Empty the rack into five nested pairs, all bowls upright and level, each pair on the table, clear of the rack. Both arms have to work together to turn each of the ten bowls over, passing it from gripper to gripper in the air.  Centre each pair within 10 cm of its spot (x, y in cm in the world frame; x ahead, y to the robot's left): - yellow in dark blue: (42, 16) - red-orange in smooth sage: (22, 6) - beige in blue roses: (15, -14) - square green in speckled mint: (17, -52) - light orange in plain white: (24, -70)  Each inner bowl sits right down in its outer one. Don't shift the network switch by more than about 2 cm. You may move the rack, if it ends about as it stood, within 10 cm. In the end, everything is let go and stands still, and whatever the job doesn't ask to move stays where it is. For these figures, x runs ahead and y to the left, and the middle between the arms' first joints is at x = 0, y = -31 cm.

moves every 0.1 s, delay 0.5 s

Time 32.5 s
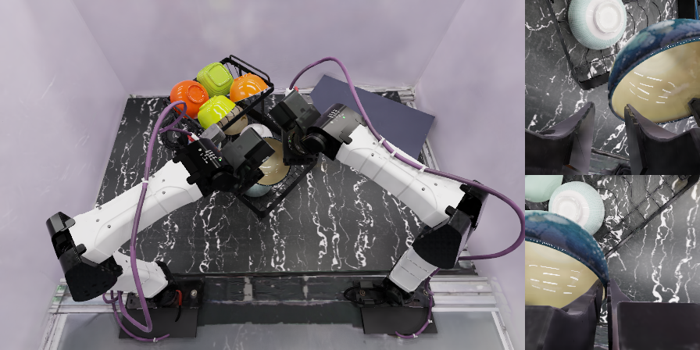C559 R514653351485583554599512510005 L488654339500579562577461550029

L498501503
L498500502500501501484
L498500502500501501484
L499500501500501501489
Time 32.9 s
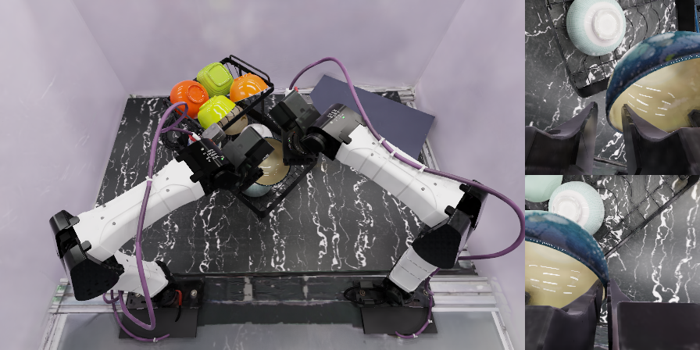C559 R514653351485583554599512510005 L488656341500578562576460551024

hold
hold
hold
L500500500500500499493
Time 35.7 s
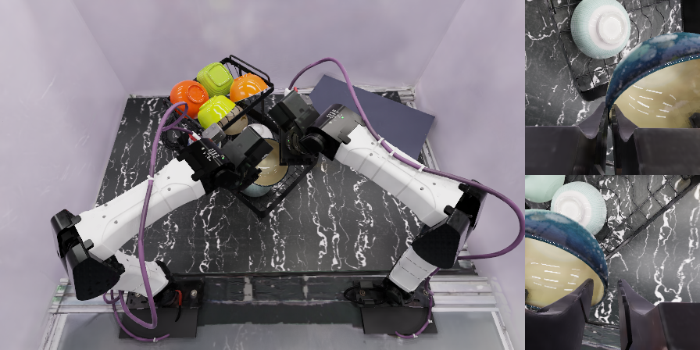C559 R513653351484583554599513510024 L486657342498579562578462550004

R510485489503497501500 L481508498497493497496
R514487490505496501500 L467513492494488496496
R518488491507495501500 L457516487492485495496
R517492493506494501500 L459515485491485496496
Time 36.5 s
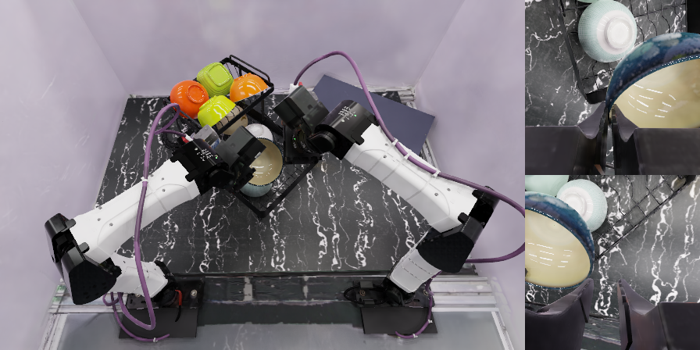C559 R516646348482581555598514512024 L481658342497580560573461556004

R521492503511492503500 L457522484488482496496
R518495503510492502500 L463522486489484497496
R518495503511491503500 L461522488488483497496
R518495503512490503500 L462520492488482496496
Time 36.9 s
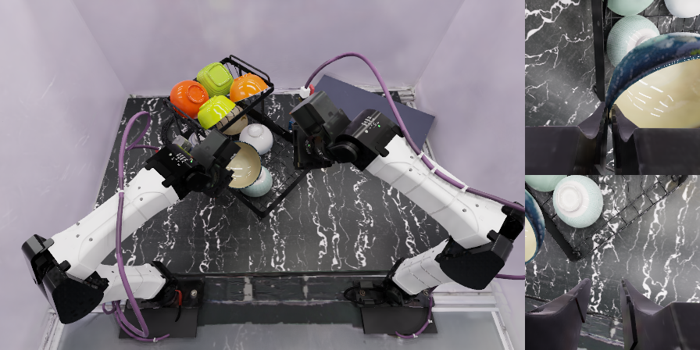C559 R521644345477578558597514519029 L469661338492584554561462569004

R515498504510492502500 L468519494489485496496
R516496503511492502500 L467520496489484496496
R515496503512491503500 L468520499490485495496
R514501503510492502500 L472519499491487496496
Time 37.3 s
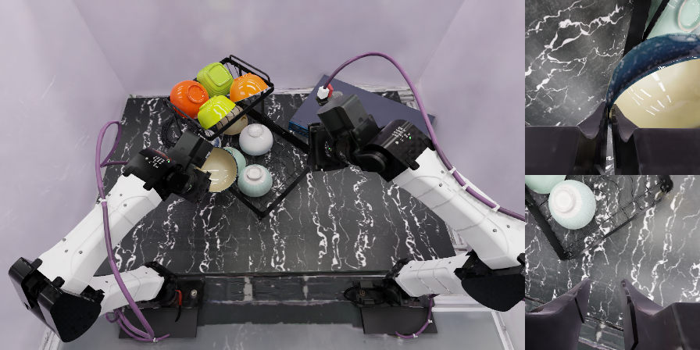C559 R528641344472573562596516525030 L456664336486588545545465582004

R515499502511492502500 L470521505490486496496
R513497502512491502500 L473523511490488495496
R512500503511492501500 L476522513491489494496
R512499502511492501500 L473519519493487494496
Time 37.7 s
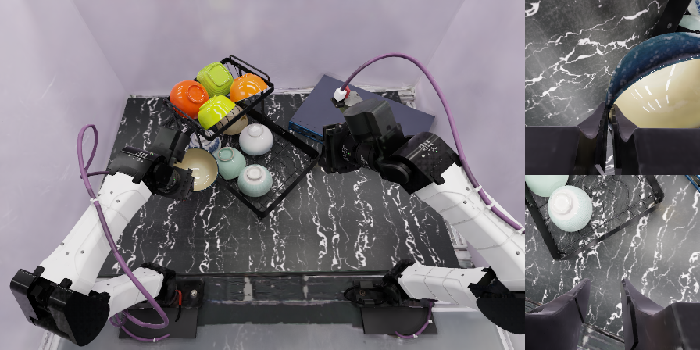C559 R534640344467567566594516531030 L446667336482591537529468590004

R511499502512491502500 L475515523496488493496
R510500501511492502500 L475513525497488493496
R511501500512492502500 L473514529498487493496
R508499499512491501500 L473515529498487493496
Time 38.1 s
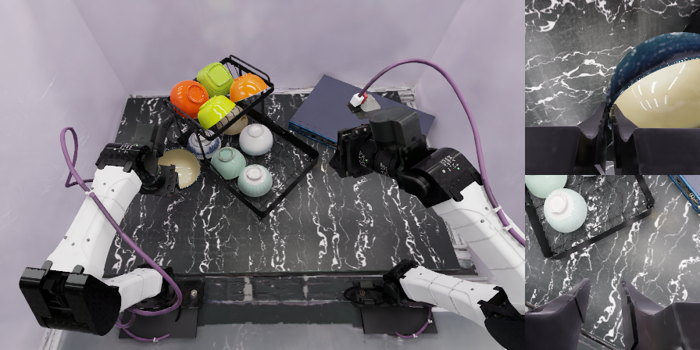C559 R541640343461561570591515537030 L434671339479594526506474596004

R509501500512491501500 L472515530499486492496
R508501500512492501500 L471517530499485492496
R507501499513492501500 L471518530500484491496
R506501498513491501500 L471519530500484491496
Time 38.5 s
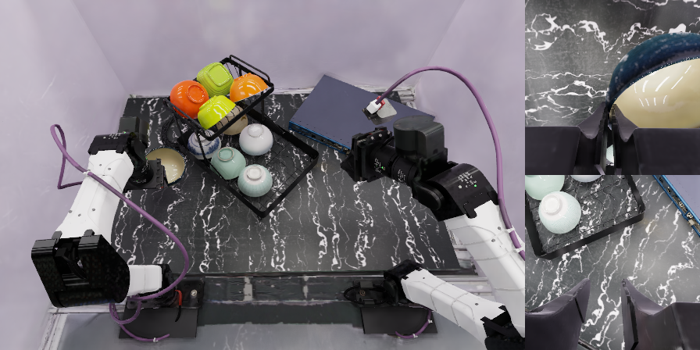C559 R547639342458554573590514542030 L425675345480596518489480597004

R503500500510493501500 L481514521500488492496
R502500501510493500500 L483515519500489493496
R501501500509493500500 L485514517500489493496
R503504500509494500500 L483515517500489493496
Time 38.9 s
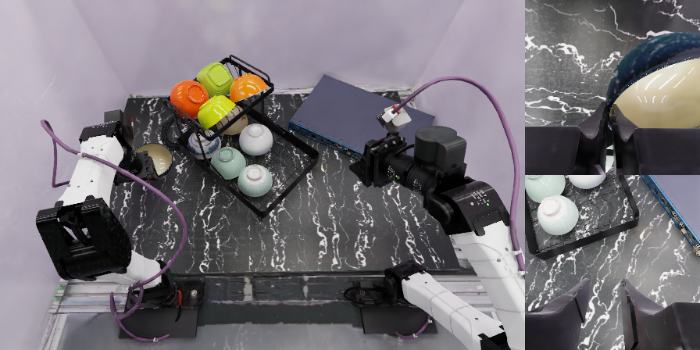C559 R552639341454547575588511547030 L415680353482598513473483595004

R503504500508495500500 L483516516499489493496
R500502501507495500500 L489513510499492494496
R499502502507495500500 L493511508500493494496
R500503502506495500500 L495510506500494494496
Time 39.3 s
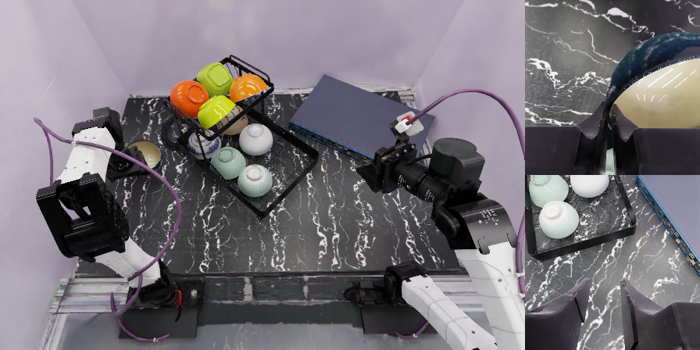C559 R554637338450538578585508551030 L407684360485598511460484590004

R501504502506496500500 L495510506499495494496
R500503502506496500500 L495510506499495495496
R499503502506496499500 L495510505499496495496
R500503502505496499500 L496510503499496495496
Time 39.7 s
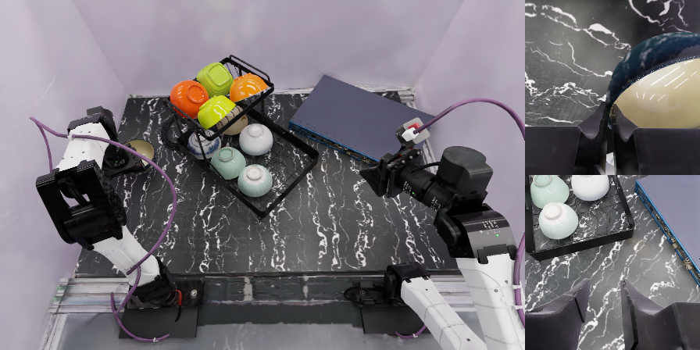C559 R556638337448534578584506554030 L402688365487599509451486586004

R501503503505497499500 L495510503499495495496
R501504503504498500500 L497509502499496495496
R499505503503498500500 L500507501499497496496
R498505504503498500500 L502505500499499496496
